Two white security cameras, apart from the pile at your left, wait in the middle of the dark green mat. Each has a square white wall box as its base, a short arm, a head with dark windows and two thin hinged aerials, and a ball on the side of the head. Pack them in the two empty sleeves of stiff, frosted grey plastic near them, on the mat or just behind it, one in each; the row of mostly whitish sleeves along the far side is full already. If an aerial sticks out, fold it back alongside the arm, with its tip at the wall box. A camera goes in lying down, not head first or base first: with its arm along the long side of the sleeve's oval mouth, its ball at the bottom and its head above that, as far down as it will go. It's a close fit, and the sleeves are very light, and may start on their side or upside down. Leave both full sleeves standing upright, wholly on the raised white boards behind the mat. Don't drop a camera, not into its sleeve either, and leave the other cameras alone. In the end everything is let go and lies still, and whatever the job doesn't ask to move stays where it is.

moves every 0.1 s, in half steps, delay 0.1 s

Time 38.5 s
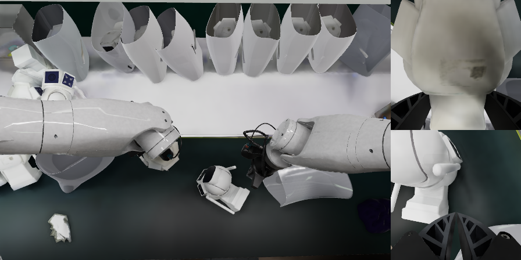C565 R543690294476597494545516588003e586561266 L463674319481594529427506432065e416564276

L449392525541554499490e387450394
L451380526537556497490e376470366
L452376524534558496490
L448372518529558503490
L444370517526558506490
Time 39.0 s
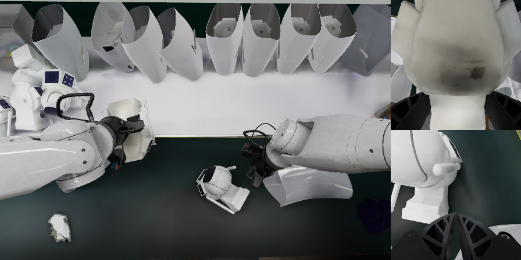C565 R543690294476597494545516588003e586561266 L449647324510578562402520491065e388555245

L443380510515560510490e421602356
L437388508509556514490e445618399
L428408502501556520490e475568443
L420422497493552523490
L409450490482542530490
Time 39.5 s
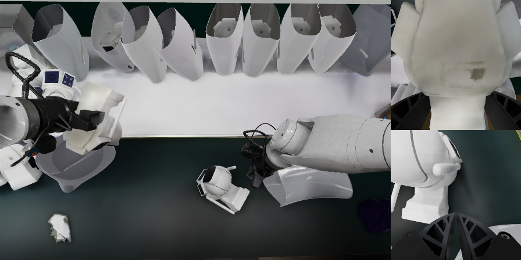C565 R543690294476597494545516588003e586561266 L434626321531580551411505545065e374568219

L406474483474540533490e544378519
L404502476467536534490e564356534
L398520471462534537490e577366549
L416524478469522529490e564410551
L447522488478512517490
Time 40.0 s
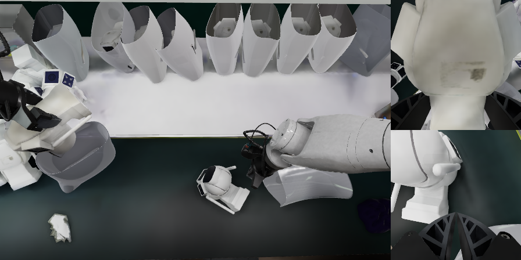C565 R543690294476597494545516588003e586561266 L415623317524594525429499571065e383547224

L477512493489504506490
L489506500
L500500500
hold
hold
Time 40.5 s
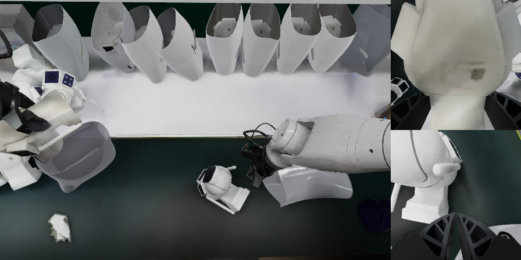C565 R543690294476597494545516588003e586561266 L408626315517597515433500574065e388542229

hold
L501512496
L502524490497496497490
L502552488497496497490
L500572494e494514515
L498580489496502500490e498512523
L493576484492502503490
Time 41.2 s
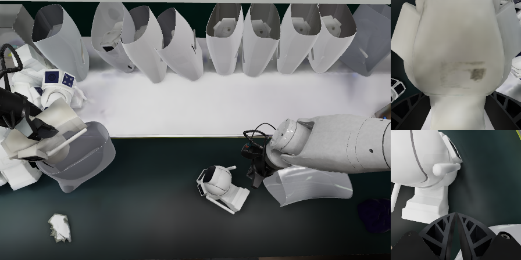C565 R543690294476597494545516588003e586561266 L408636314518597515431501573065e386545230

L494572487494500504490
L496568488
L500560489496502500490
L501554492e501512524
L501550496e502512522
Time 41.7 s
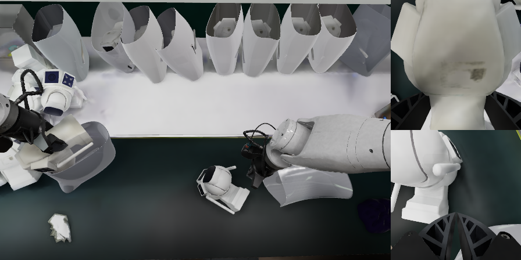C565 R543690294476597494545516588003e586561266 L406653312515598512431502573065e385549235

L498548495
L501550498
L504548500501500496490
L506550500
L508552501502500494490
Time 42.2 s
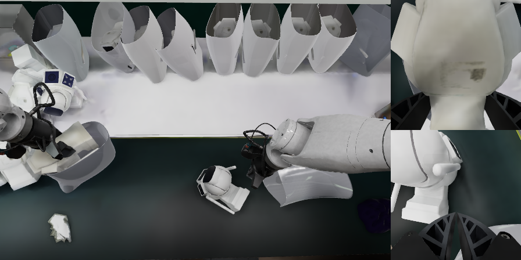C565 R543690294476597494545516588003e586561266 L406664312515598512432502573065e384554240

L508554501
L505556498501498496490
L505556498
L501554496
L501546496
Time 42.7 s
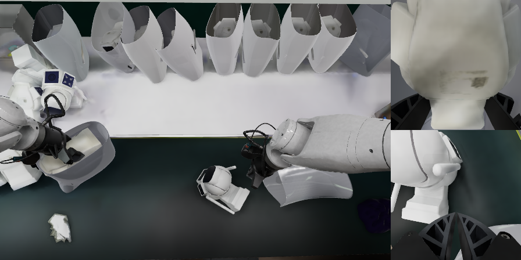C565 R543690294476597494545516588003e586561266 L407677313518597515431502573065e383560244

L501538496
L503530497501502498490
L503524499
L501514498
L502504501
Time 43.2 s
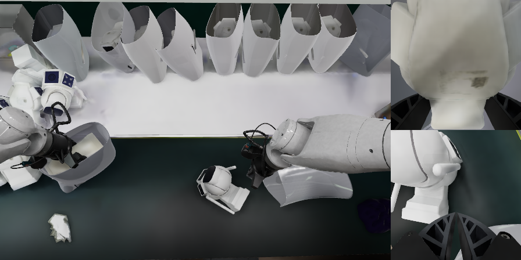C565 R543690294476597494545516588003e586561266 L407685312519597515432502573065e384564247

hold
hold
hold
hold
hold
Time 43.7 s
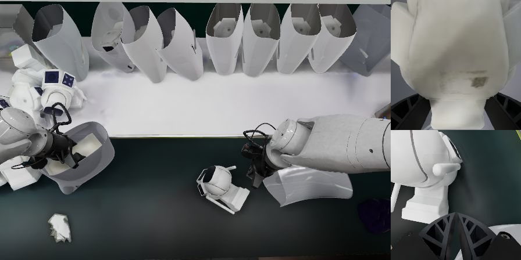C565 R543690294476597494545516588003e586561266 L407685312519597515432502573065e383564247

L500500500504500501490
L499500502507500505490
L501502498507500505490
L499502497506500507490
hold
hold
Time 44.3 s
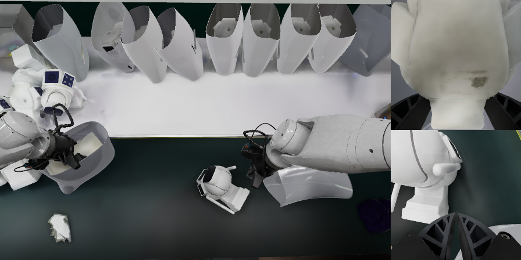C565 R543690294476597494545517588003e586561266 L407685313515597519432496573065e383564246

hold
hold
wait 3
L498500499500500500514
L498500499500500500512
L500500500500500500510
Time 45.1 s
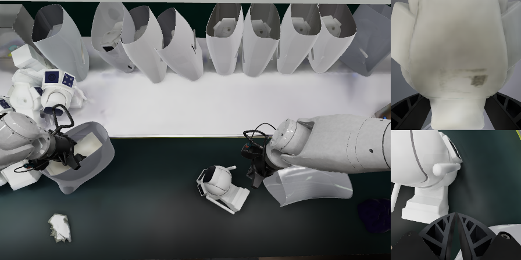C565 R543690294476597494545517588003e586561266 L407685313515597520432496573065e383564245

hold
hold
hold
L500486500
L500472500
L501446503
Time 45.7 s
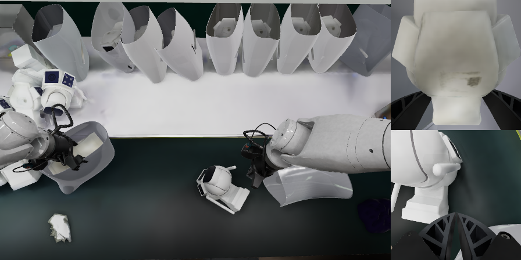C565 R543690294476597494545517588003e586561266 L407684312515597519432496573075e382563244

L501430503
L502404505
L503386503503502497500
L509396471505508491471
L514414437505512487471
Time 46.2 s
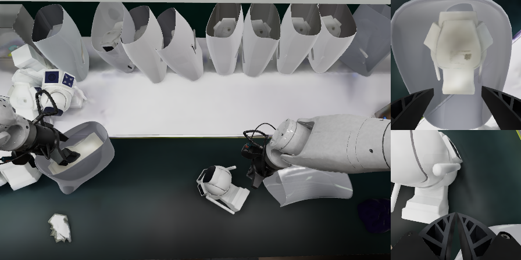C565 R543690294476597494545517588003e586561266 L407664310516597518433498574070e382555234

L520454426505506487483
L515480439510502491500
L510504452507502494500
L505510465506500496500e511478478
L502508484e509484493
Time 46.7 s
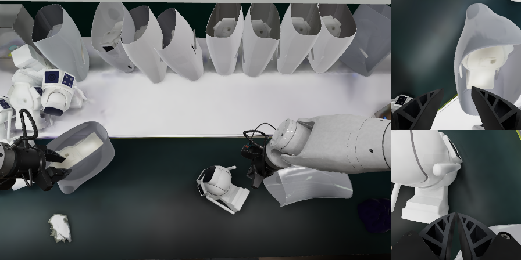C565 R543690294476597494545517588003e586561266 L410658294525595520436501577047e381550217

L499502491
hold
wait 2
L506512507500498500500
L512524513498496499500
L520548514
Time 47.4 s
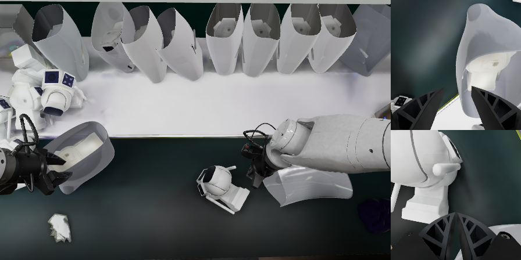C565 R543690294476597494545517588003e586561266 L411660293525594522435500576047e381550217

L521566517
L518560509e484542535
L516544504e494524528
L504522500498500499460
L503510499498500499460
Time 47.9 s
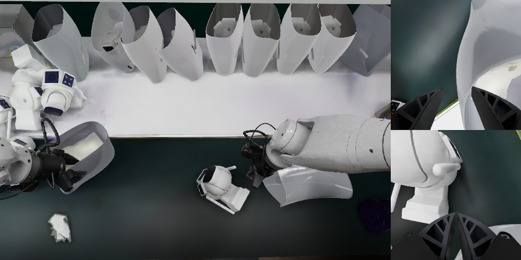C565 R543690294476597494545517588003e586561266 L415671296526594522435500576047e377559223

L499502502500500500468
L499500502500500500488
hold
hold
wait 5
L501486498
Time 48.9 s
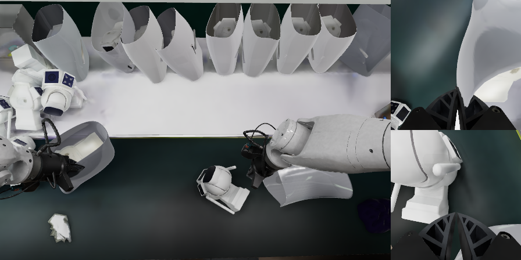C565 R543690294476597494545517588003e586561266 L415672296526594521435501576004e377559224

L500470500
L503444503
L499426514
L511438554508506501499e519466516
L528462588511510498499e512496552
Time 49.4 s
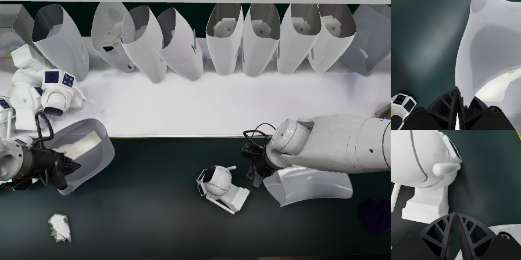C565 R543690294476597494545517588003e586561266 L416663297527594520435503576003e380553224

L536484611508514497499
L541498615502516494499
L539502620500518496499
L537504620496520499499
L536506623496524505499
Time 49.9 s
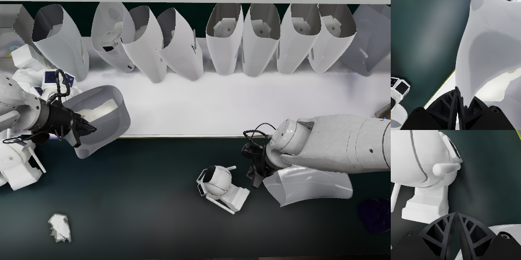C565 R543690294476597494545517588003e586561266 L426658324535592519446503584003e388555246

L537508626497526507499
L539510614503526510499
L539512599505524508499
L525526561504516506499
L513542533503506503499
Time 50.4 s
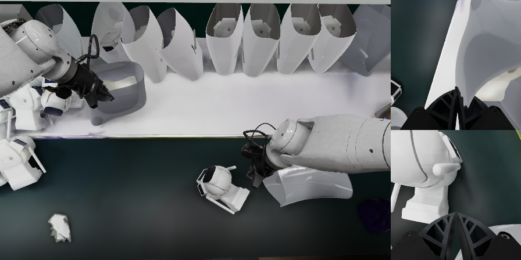C565 R543690294476597494545517588003e586561266 L434660350534594511465502594003e407562271

L504536512
L503520510
L502510507
L501506503
hold
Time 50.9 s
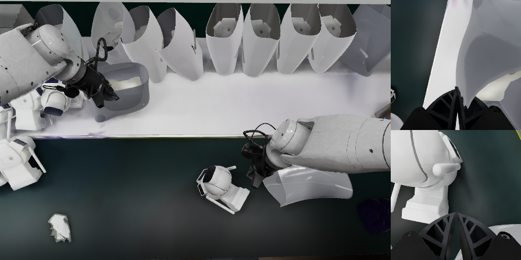C565 R543690294476597494545517588003e586561266 L435666353533594511466501594003e411567275

hold
L501502503502500501535
L499502502502500501535
L500500500500500500525
L499498502500500500506
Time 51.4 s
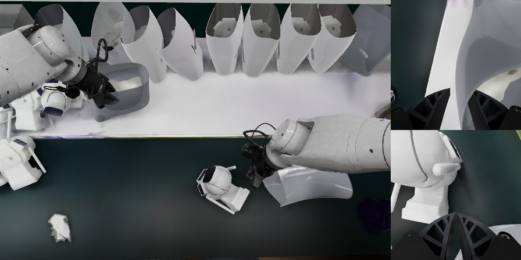C565 R543690294476597494545517588003e586561266 L436666353533594511466500594033e411567275

hold
hold
hold
R495492509499500497500 L494484500
R489484517498502493500 L490470498
R477468536498504489500 L483442495
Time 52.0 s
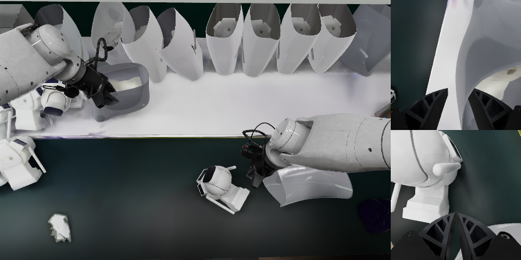C565 R542690294478597493546517587003e584560267 L435665353533594511467501594036e410566274

R470458549498504484500 L476426491
R452444557499506476500 L508430479501476496500
R438436553498508467500 L545446466498452493500
R426452531500502472500 L579478447490446487500
R424472509502500477500 L588500446487444489500
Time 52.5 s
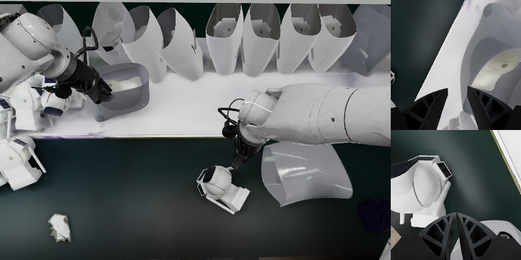C565 R532678304498599490554510583003e569555272 L438652347532593517445504584036e405556267

R445490492499500485500 L583530442478448489516e475516488
R458496492499498491500e428484504 L580542443475452488516e488526504
R482500497e443480497 L572556447472454489527
R497498503 L567564443467458491519
R505500504 L566568446462460492510
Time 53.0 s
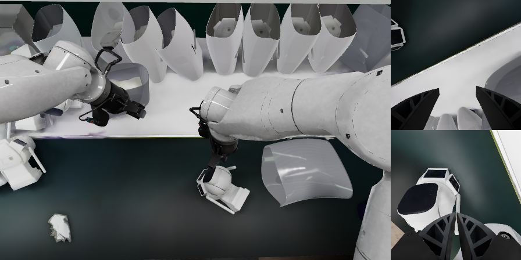C565 R522675303508599490555504583003e552551274 L456661335532594514414523545064e403559266

L563572447461458491500
Re474486494 L561572453458456492500
Re469484492 L559572454454456493500
R505498504 L554570455452458492500
L552568454450458491500
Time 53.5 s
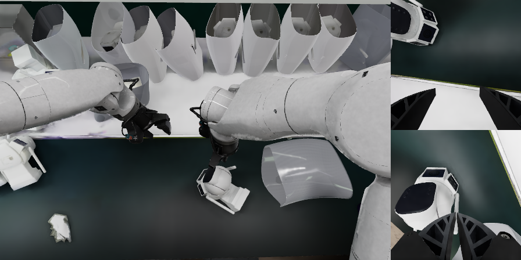C565 R522675303508599490555504583003e549550274 L473677323540592493408539496070e413567275

L549564457450460491500e532574528
Re474488494 L548560459452462492500e526582521
Re472488494 L551554462450462491500
R504498501 L549550461450464491500
L549548463449466493500
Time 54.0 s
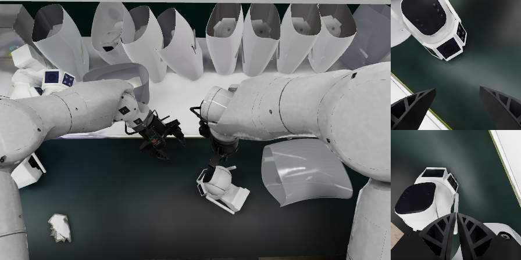C565 R522675303508599490555504583003e546549273 L485691313553579471422533446070e422584282

L546548460449468493500e519604495
L546544464453472494500e516604487
Re481492495 L543540467455472493500
Re481492495 L531530476467480496500
L522524481477488498500
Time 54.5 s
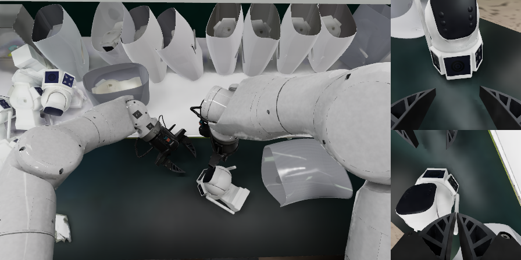C565 R522675303507599490555504583003e545548273 L495700306565563458440509421070e428605281

L514510492490494498500
L508504497
hold
hold
hold
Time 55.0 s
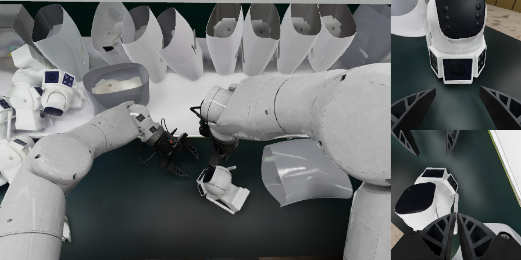C565 R522675304508599490555504583003e544548273 L497703303568558455444501417070e431611279

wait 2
L508506497
L516512491
L530524477
L540532468
L534528468
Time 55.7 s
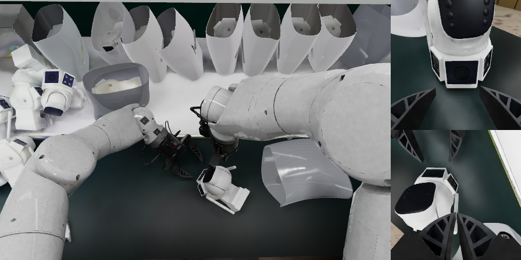C565 R522675303508599490555504583003e543548272 L502705302569558456445502416070e432612279

L524522477
L509512488497500501460
L502506494499500502460
L499502502500500500460
L499502502500500500460
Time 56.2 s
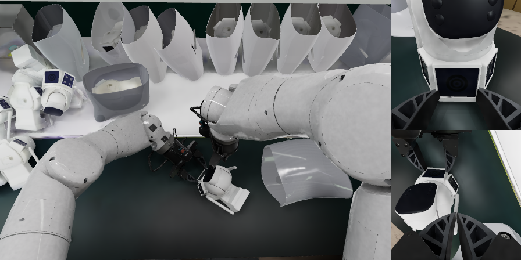C565 R522675303508599490555504583003e543548272 L506709298568557455444501417055e435614279

L499502502500500500460
L499502502500500500460
hold
hold
hold
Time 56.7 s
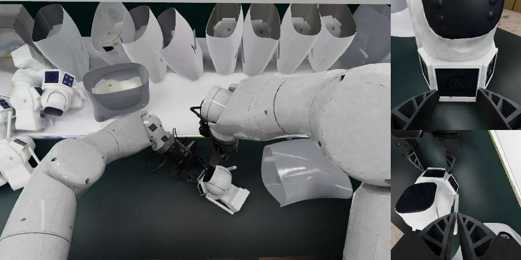C565 R522675303508599490555504583003e543548273 L506709298568557455444501417055e435615278

hold
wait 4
R503512497
R509522493498502499500
R519536484
R526544482498504499500
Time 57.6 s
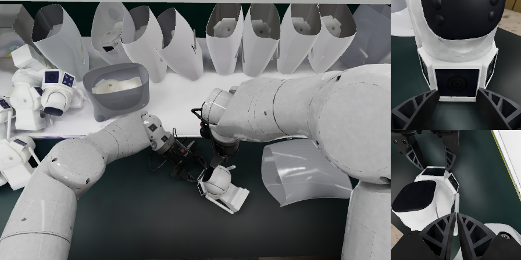C565 R523677303508599489556504583003e543549273 L506709298568557455444501417055e436615278

R537536471500504504500
R545524468505502510500
R550520466506502513500
R550526466505502515500
R547536469505502515500
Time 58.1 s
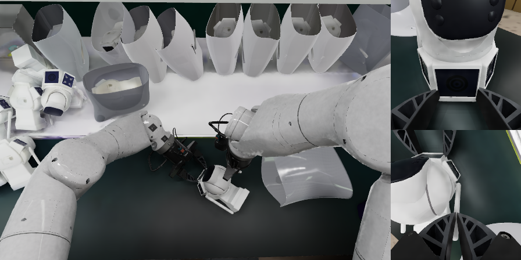C565 R531685297501600493556506582003e551550274 L506709298568557455444501417055e436615278

R541542471505504515500
R536548473503504514500
R530552477503502514500e558542505
R521548485504502512500e549544506
R515542489503504510500
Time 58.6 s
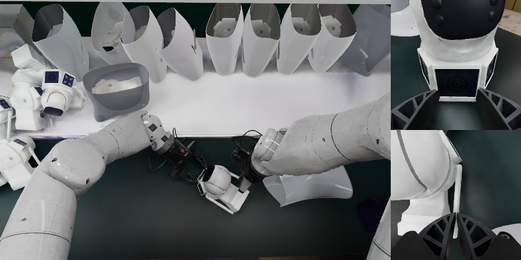C565 R539696291485599498556510582003e566557274 L506709298568557455444501417055e436615278

R511532494502502507500
R508528495502502507500
R507500494
R506476490
R494452476503500497500
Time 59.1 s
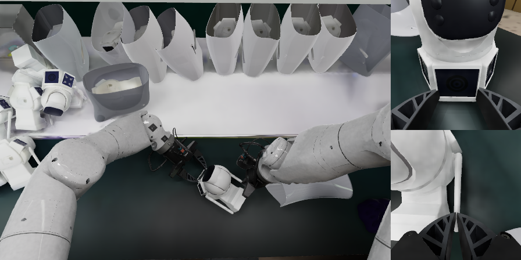C565 R541700290479598500557512581003e571561274 L506709298568557455444501417055e436615278

R487440461507500494500
R465446437512500492500e506454472
R446460423515500489500e494472487
R426476420514498491500
R425488434515496489500
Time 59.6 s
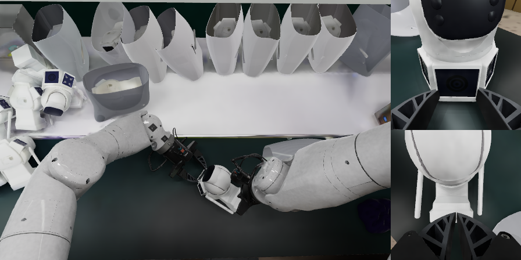C565 R534689278487599511559499581003e570552270 L506709298568557455444501417055e436615278

R442498452512496492500
R456500464506496496500e472526523
R479512481e489528517
R492522488
R503534497
